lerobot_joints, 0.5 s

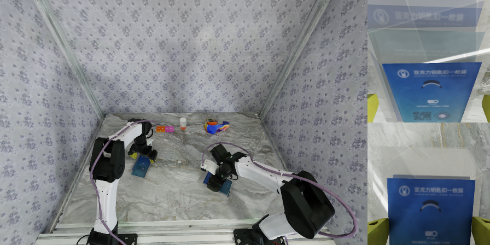R joints 28 87 50 -41 -6 -30, 245 -153 37, 12 19 -97, 85 -52 1, 75. L joints -13 128 101 -74 1 4, 375 223 27, -18 4 -98, -26 -96 1, 92. Camera -76 25 811, 68 -3 -73, -3 -100 1
{"right_j1.pos": 28.3, "right_j2.pos": 87.4, "right_j3.pos": 49.7, "right_j4.pos": -40.6, "right_j5.pos": -6.5, "right_j6.pos": -29.7, "right_grip.pos": 81, "left_j1.pos": -13.3, "left_j2.pos": 127.7, "left_j3.pos": 101.4, "left_j4.pos": -73.8, "left_j5.pos": 0.5, "left_j6.pos": 3.8, "left_grip.pos": 99}

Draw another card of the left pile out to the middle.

{"right_j1.pos": 28.3, "right_j2.pos": 89.0, "right_j3.pos": 49.4, "right_j4.pos": -39.5, "right_j5.pos": -6.4, "right_j6.pos": -29.5, "right_grip.pos": 70, "left_j1.pos": -13.6, "left_j2.pos": 127.8, "left_j3.pos": 99.9, "left_j4.pos": -71.7, "left_j5.pos": 0.5, "left_j6.pos": 2.8, "left_grip.pos": 100}
